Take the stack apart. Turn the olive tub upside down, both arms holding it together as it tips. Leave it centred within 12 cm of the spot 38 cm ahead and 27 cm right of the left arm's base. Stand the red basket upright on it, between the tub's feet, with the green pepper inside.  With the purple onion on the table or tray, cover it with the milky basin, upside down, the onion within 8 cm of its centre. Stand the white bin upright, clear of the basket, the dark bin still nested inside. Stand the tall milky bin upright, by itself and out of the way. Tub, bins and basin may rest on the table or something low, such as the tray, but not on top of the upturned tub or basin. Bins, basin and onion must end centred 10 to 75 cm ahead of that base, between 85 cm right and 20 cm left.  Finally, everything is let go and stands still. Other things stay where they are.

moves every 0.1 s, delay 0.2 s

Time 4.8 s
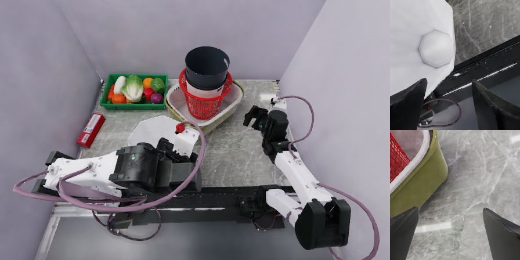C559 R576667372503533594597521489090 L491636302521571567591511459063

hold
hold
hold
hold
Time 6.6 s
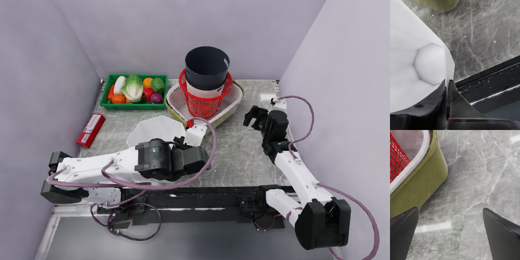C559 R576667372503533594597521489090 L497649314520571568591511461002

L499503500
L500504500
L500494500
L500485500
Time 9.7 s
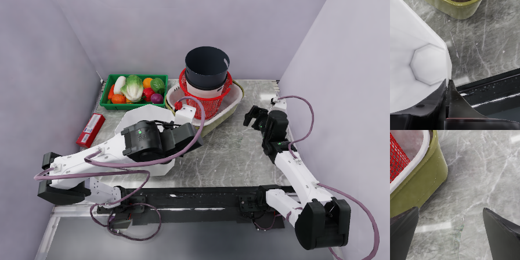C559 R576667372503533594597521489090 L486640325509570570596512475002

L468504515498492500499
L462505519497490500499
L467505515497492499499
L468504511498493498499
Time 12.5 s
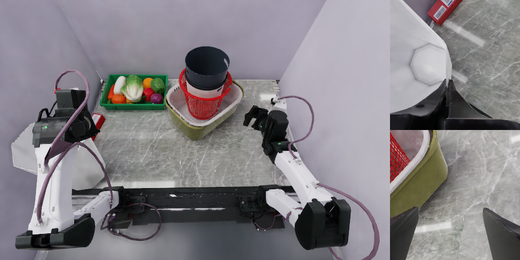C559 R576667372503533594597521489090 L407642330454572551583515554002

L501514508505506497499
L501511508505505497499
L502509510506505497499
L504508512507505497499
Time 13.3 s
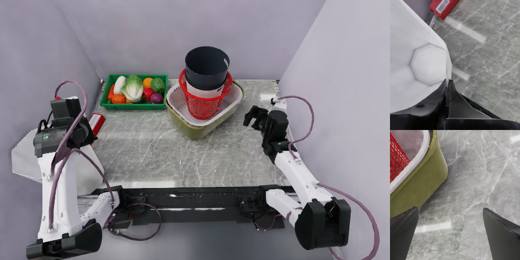C559 R576667372503533594597521489090 L404648328455574551584516552002

L505502513507504497499
L505501513507504497499
L505501512506504497499
L505501512506504497499
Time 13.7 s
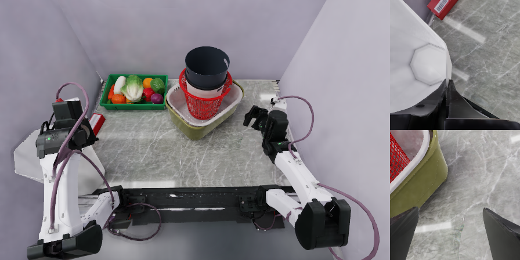C559 R576667372503533594597521489090 L404650328456574551585515551002

L505501512506504497499
L504500511506503498499
L504500509505503498499
L504500507503502498499
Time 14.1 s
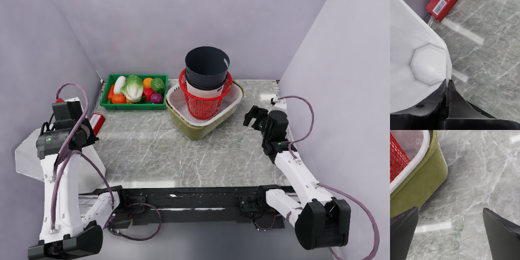C559 R576667372503533594597521489090 L405650329457572554585513550002

L503500504
L502501502
hold
hold
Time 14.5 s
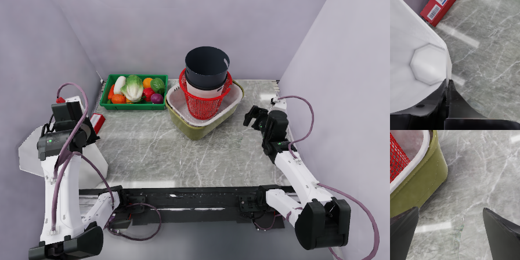C559 R576667372503533594597521489090 L406650331459571557587511548002

hold
L500501500499499500540
L499501500499499500540
L500501499499499500540
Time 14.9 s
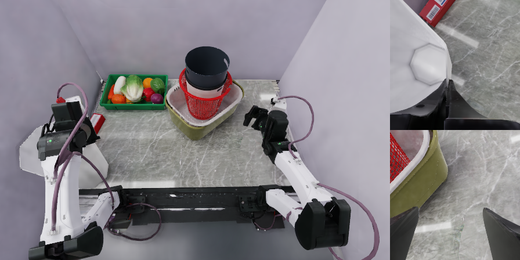C559 R576667372503533594597521489090 L405649331459571557587511549007

L500502498498499499520
L501502497498500499516
L501502497498500499508
L501502497
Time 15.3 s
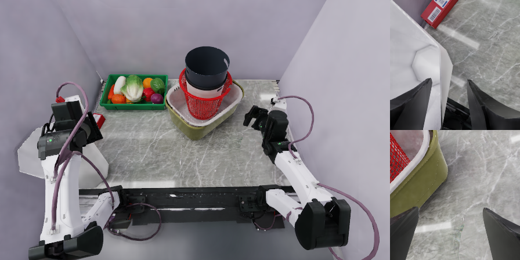C559 R576667372503533594597521489090 L405649331458571557586511549058

L502501497
L501501497
L504488494
L506474492
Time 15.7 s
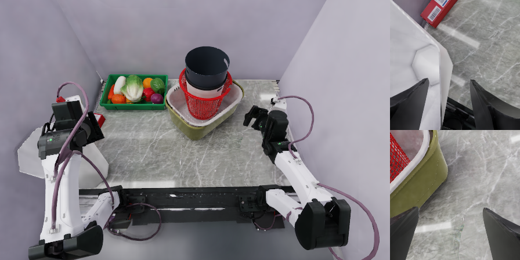C559 R576667372503533594597521489090 L405650331459571556586511549058

L509459491
L511451490
L509463489
L516481500498500497500
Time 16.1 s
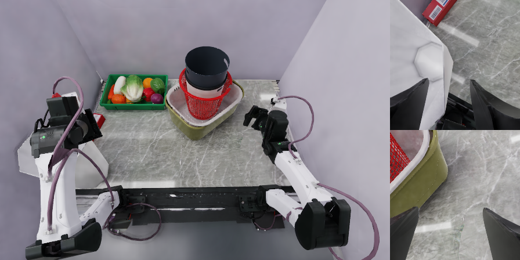C559 R576667372503533594597521489090 L407642330459572557587511549058

L523495511497500495500
L528498521497502494500
R499493507497497500492 L529499527498501493500
R497486514495495501492 L527500529500500493500
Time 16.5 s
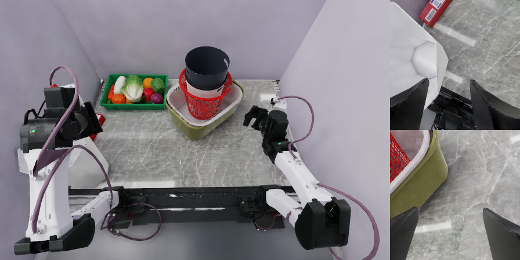C559 R576667372503533594597521489090 L414635332465574558589508544058

R495479520493493501494 L529500529501500493500
R494470527492490501489 L530499531502501492500
R493469529490488501489 L530499534503501492500
R492473530488486501492 L531501536503501492500
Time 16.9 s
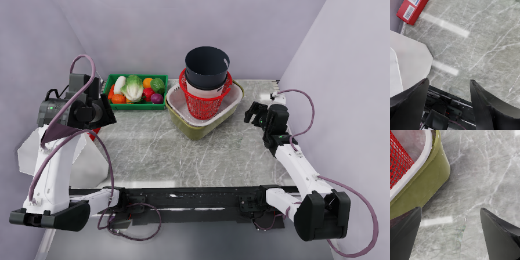C559 R575664376499538592597522492082 L422638341471578555591505542058

R491482529486485501491 L534502538503502491500
R489490526485484501492 L536502539504503490500
R489494524484484501494 L536502540505503489500
R489500524484484501495 L536505539505504489500
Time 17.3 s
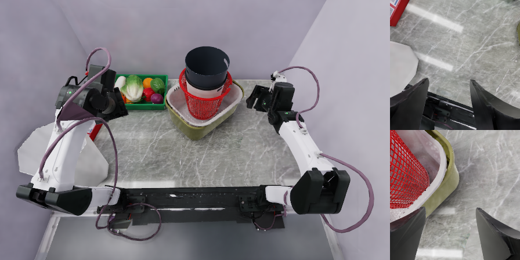C559 R573656387489546588597523500068 L430641350476581553592501540058

R490503524484484501495 L537505539505504489500
R491507523485485501500 L537506540505504489500
R491513522485485501500 L538508540505504489500
R491518522485484502500 L537509540505504489500
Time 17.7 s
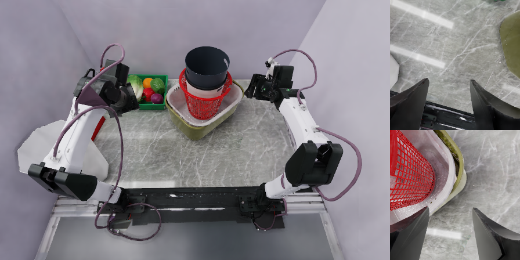C559 R570655398477558578596525509061 L439646360484584552592494538058

R491520522485484502500 L537510539505505490500
R492520518487486502500 L537510540505505490500
R493519513488487502500 L538510540505505489500
R493516508489488502500 L538511539505505489500
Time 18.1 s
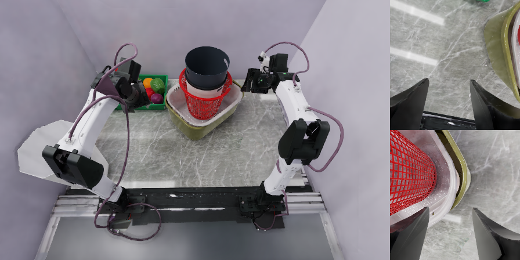C559 R568661408467568566594529517061 L448653370491585551593488535058

R495506504493491501500 L537510538505505489500
R497501499496494501500 L535508535505505490500
R498498493497496501500 L532505532505504491500
R498494494499497501500 L528502528505504492500
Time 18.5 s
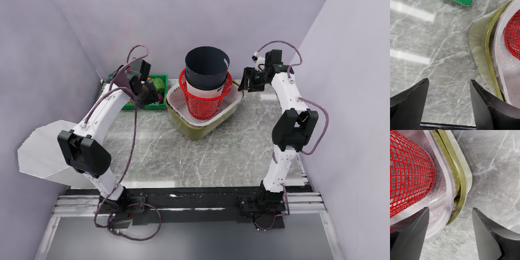C559 R567668413461574556592531523061 L457661380500587550593482532058

R499493496 L523497522505503493500
R499492498 L520496519505503493500
R499492498 L518495516505503494500
R500494499 L517495515505503495500
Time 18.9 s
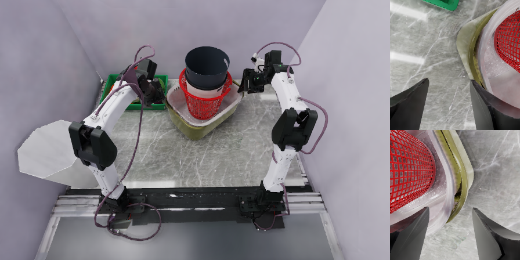C559 R566668412460574554592532524061 L462665386504586550593478531058

R500497499 L517495515505503495500
L516495514504502495500
L516495514504502495500
L515495514504502496500
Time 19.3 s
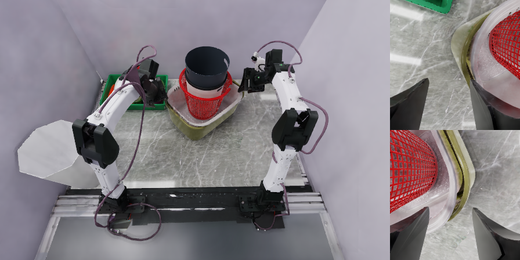C559 R566667412459574554591532525061 L464666388506586551592476530058

L514495512504503496500
L513494510504503496500
L511492508504502497500
L510491507504502497500
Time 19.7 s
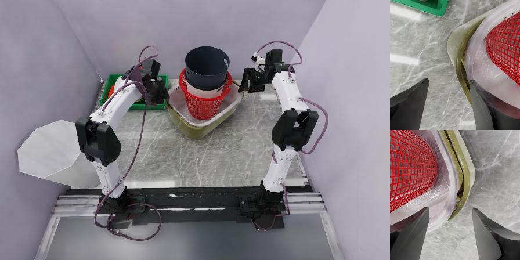C559 R566667411459574553591533525061 L466667390508586551592474529058

L509491507504502497500
L509491506504502497500
L509491506504502497500
L508492506504502498500
L506494504503501498500
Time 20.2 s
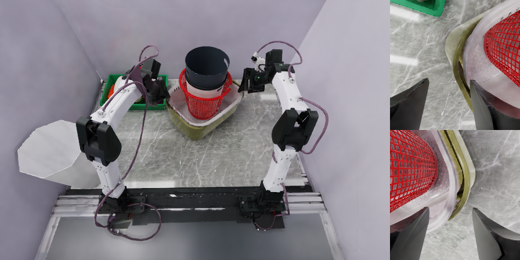C559 R566667411459574553591533525061 L467667391510585552592472528058

L503498502
L500500501
hold
L498501499
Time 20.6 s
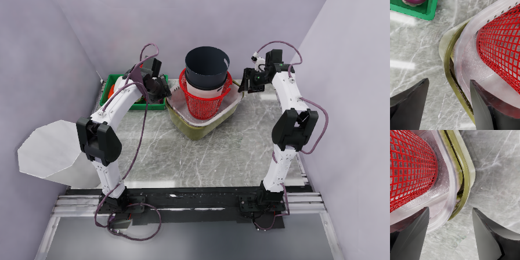C559 R566667411459574553591533525061 L469665392512583554592470526058

L498501499
L498501499
L498501499
L498501499
L499501499
L499501499
L499502499
L498501499
L499501499
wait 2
L499501499
hold
R500506509501498500500 L508505496499497501500
R500512517501496500500 L516508493499495501500
R497518521500495500500 L516516499499495501500
R495531521498495500500 L513522504499496501500
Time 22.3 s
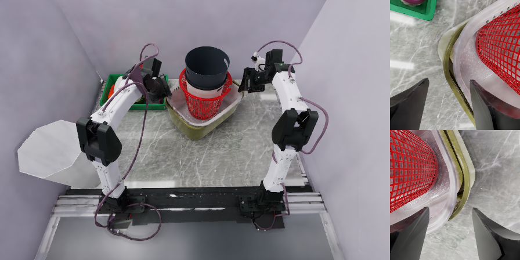C559 R566665413459572556591532526061 L470665392511583554591469528058

R493543514494496500500 L504527510499497501500
R493541508493497501500 L499526512499497502500
R493534507495497501495 L499522511
R491529507496497501495 L499517511
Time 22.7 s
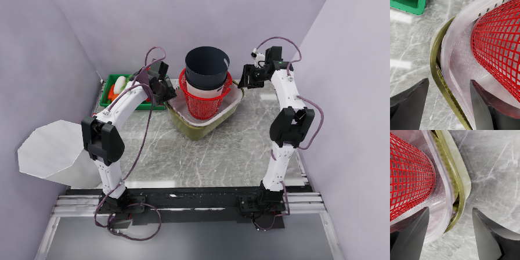C559 R566667418459572556591531528061 L475669392511584554591469529058

R490527507496497501500 L498514510
R489529507495497501500 L498515509
R489530506495497501500 L497515509
R489529505495497501500 L497516508
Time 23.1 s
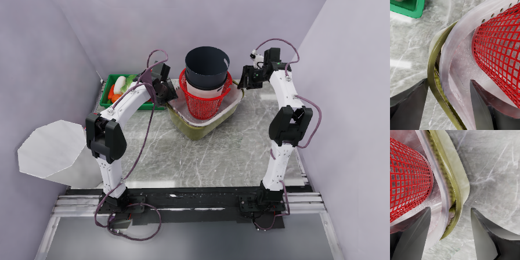C559 R566669420459572556591531528057 L476672394511584554591469529058

R489528504495498501500 L496517508
R490527504496498501500 L496514506
R491525503496498501500 L495512505
R492525502495498501500 L494510503
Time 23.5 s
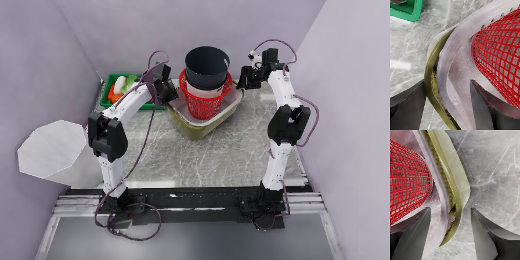C559 R565671421458572556591531529057 L476674396511583554590469529058

R493526500494498500500 L494509503
R493526499494498501500 L494509502
R493526499494498501500 L494509502
R494523499494499501500 L494509502
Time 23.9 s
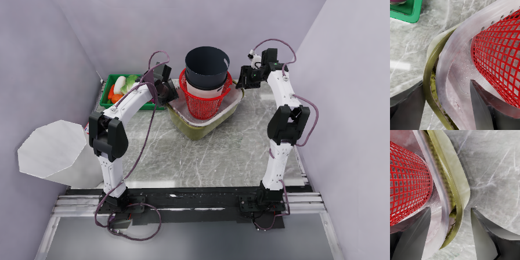C559 R565671422458571556591530529057 L476675396511583554590469529058

R495516498496499501500 L495506502
R497508498 L497503502
R499500498
R500498498
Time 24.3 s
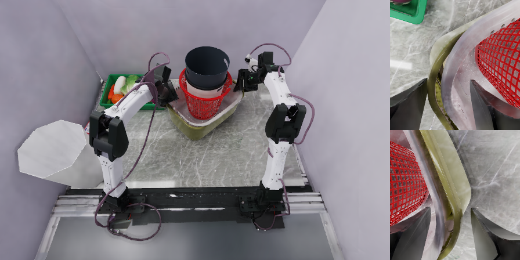C559 R563678422457574552590532529057 L475677397509584553590471531058

R500499498
R501499498
R501499498
R501498499
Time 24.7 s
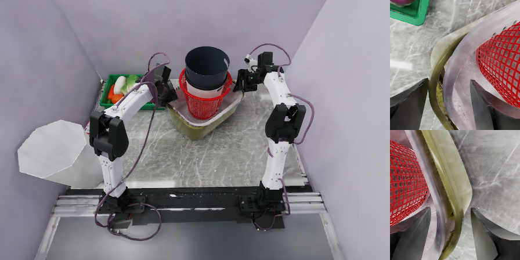C559 R563678422457573552590532529057 L475677397509584554590471531058

R501496500
R501495500
R501495500
R501495500
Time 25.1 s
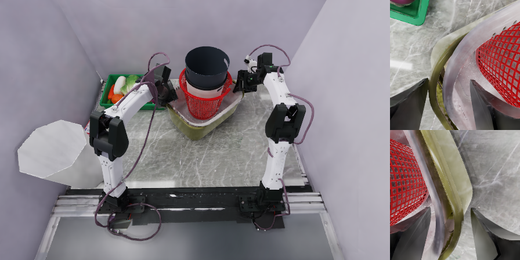C559 R563679421457574552590533529057 L475677397509584554590471531058

R501495500
R501495500
R501495500
R501495500
R501495500
R501496500
R501496500
R500498500
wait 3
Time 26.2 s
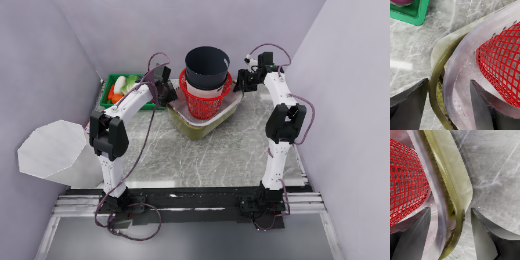C559 R563677421457573552590533529057 L475677397509584554590471531058

R500501500500500500460 L500499499500500500460
R500501500500500500460 L500499499500500500460
R501501500500500500460 L500499500500500500460
R499501500499500500471 L503497502501500497470
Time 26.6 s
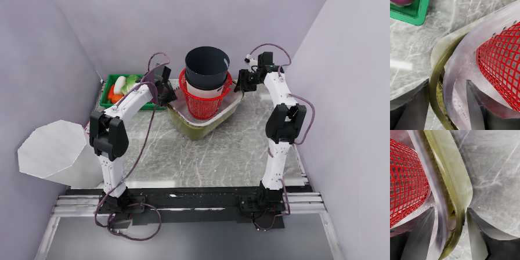C559 R563677421457573552590532529038 L474678397508584553591472531039

R500501500499500500470 L503497502501500497470
R500501500500500500470 L503497502501500498470
R499501495500501500490 L503497500501501498490
R499501490499502500490 L502497499501503498490
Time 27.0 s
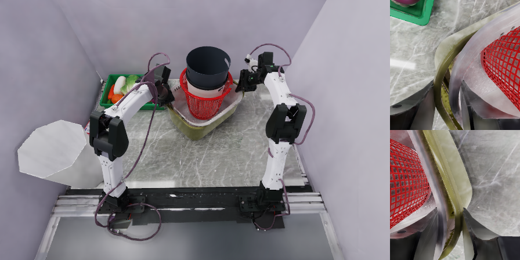C559 R563677421457573552590532529031 L473678396507585553591473531031

R498501484499504500490 L499497498501504498490
R497501479498505500490 L498497496501505497490
R496501473498506500490 L497497494501507497490
R494501469497507500490 L495497491501507497490
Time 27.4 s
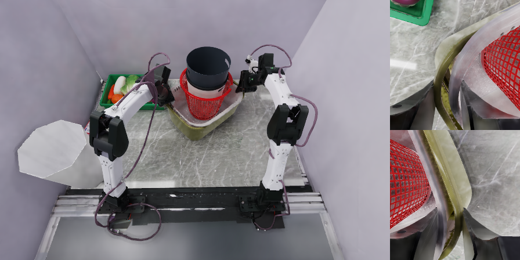C559 R564677420458572555591532528031 L473678396507585553592474529031

R492501463497508500490 L492497489500508497490
R489501459498509500490 L490497486500509497490
R487500454498510500490 L488497484499510497490
R485500452498510500490 L487497482499511498490
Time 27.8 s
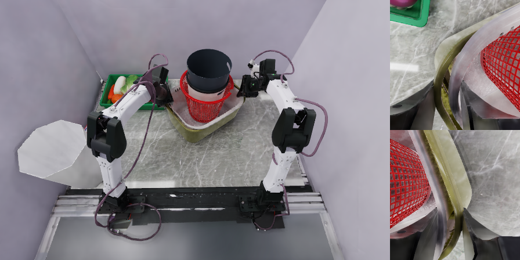C559 R564677411463573558593532520031 L473678396512584553594473522030

R486500464498507500490 L488496485499508498490
R485499465499507501490 L489496485499509499490
R484499464500508501490 L489496485499509499490
R485498463500508501490 L489496484499509499490
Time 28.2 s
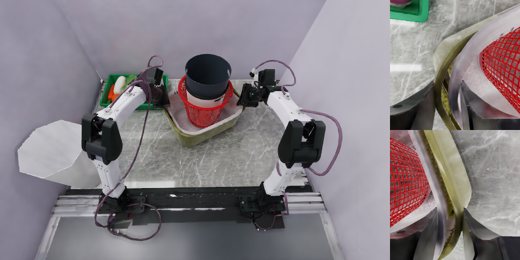C559 R563677397470574560595531509032 L470678393519584551595471512030

R483499458500509501490 L489496482499510499490
R482498459500509501490 L488496481499510499490
R483498459501509501490 L489496481499511499490
R482498458500509501490 L490496480499511499490
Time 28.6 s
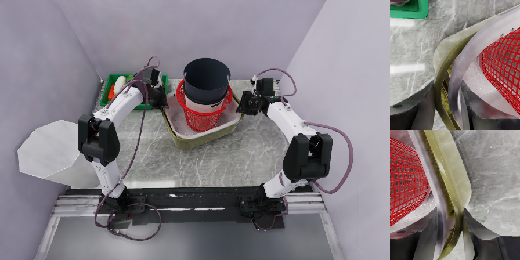C559 R561677386476574563595531500032 L468678390524584549596471503030

R482497458500509501490 L490496480499511499490
R483497459501509501490 L491496480499511499490
R483497458501509501490 L491496479499512499490
R483497458501510500490 L492496478499512499490
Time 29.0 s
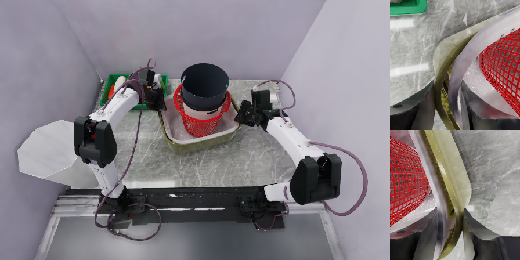C559 R557677370484574565594531488032 L466678387530583546595471492030

R484497462500509500490 L493496479498511500490
R484497462500509500490 L493495478498511500490
R485496462501510500490 L494495477498511499490
R488496470501508500490 L494495479498509499490
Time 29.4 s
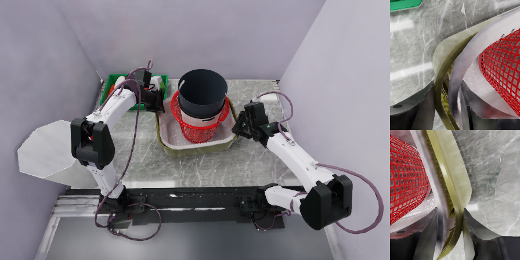C559 R553677357491575566593530479032 L465678384535583543594471481030

R488496470502509500490 L494495477498509499490
R489496473502509500490 L495495479498508499490
R491496480502508499490 L495495481499507499490
R493495482502508499490 L496495481498506499490
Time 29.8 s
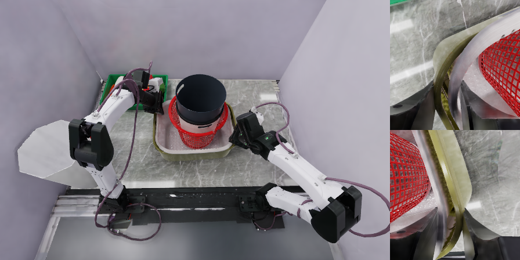C559 R550677347495575566591531473032 L464678382538584540592471474030

R494495485502507499490 L496495482498506499490
R494495487502506499490 L496495483498505499490
R495495488502506499490 L496495483498505499490
R496495490502506499490 L496495483498504499490
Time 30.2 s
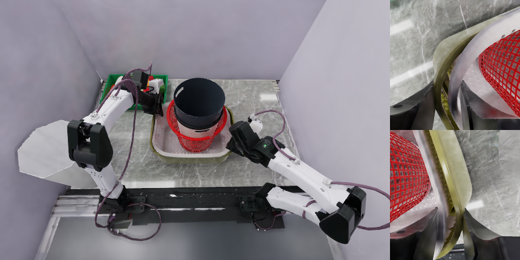C559 R547677338499575566589531467032 L464678379541584537590471467030

R497495491502505498490 L496495483499504499490
R497495494502504498490 L496495484499503499490
R498495495502504498490 L496495484498503499490
R498495495502504498490 L496495485498503499490
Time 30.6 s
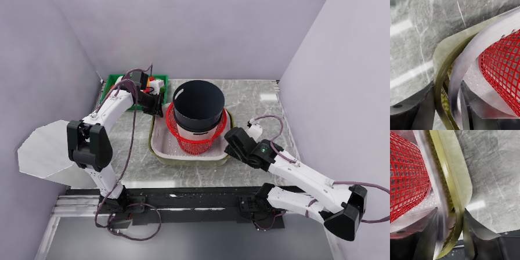C559 R545677335500574567588531465032 L464678378542584536589471465030

R497495494501504498490 L496495485498503499490
R498495495501504498490 L496495485498503499490
R498495497501503498490 L496495486
R499495500501502497490 L496495487
